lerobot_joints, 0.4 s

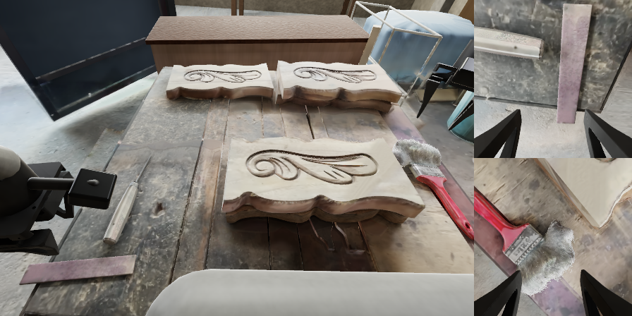R joints -92 52 -93 -50 34 -64 -94, 443 -331 132, -23 21 -95, 67 74 0, 53. L joints -134 116 -124 -135 -7 23 -89, 216 316 87, 0 0 -100, -99 -13 0, 54. Torso joints 479. Base. Camera 63 57 407, 69 1 -72, 2 -100 1
{"right_j1.pos": -92.0, "right_j2.pos": 52.2, "right_j3.pos": -93.3, "right_j4.pos": -50.3, "right_j5.pos": 33.8, "right_j6.pos": -63.7, "right_j7.pos": -94.4, "right_grip.pos": 58, "left_j1.pos": -134.4, "left_j2.pos": 116.1, "left_j3.pos": -123.9, "left_j4.pos": -135.2, "left_j5.pos": -7.3, "left_j6.pos": 23.3, "left_j7.pos": -89.0, "left_grip.pos": 61, "t1.pos": 479.1, "forward.pos": 0.0, "left.pos": 0.0, "turn_left.pos": 0.0}

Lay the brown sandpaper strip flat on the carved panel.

{"right_j1.pos": -93.3, "right_j2.pos": 50.3, "right_j3.pos": -98.2, "right_j4.pos": -46.8, "right_j5.pos": 37.6, "right_j6.pos": -66.0, "right_j7.pos": -94.7, "right_grip.pos": 60, "left_j1.pos": -126.2, "left_j2.pos": 121.9, "left_j3.pos": -120.2, "left_j4.pos": -138.2, "left_j5.pos": -10.9, "left_j6.pos": 18.6, "left_j7.pos": -88.5, "left_grip.pos": 62, "t1.pos": 479.1, "forward.pos": 0.0, "left.pos": 0.0, "turn_left.pos": 0.0}
